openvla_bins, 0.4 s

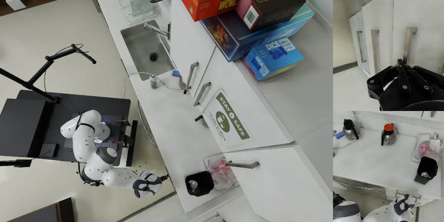R 4 574 1306, 61 -2 79, 68 -49 -55, 0. Camera 1296, 0 -31 -95

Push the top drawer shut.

128 128 128 128 128 128 0
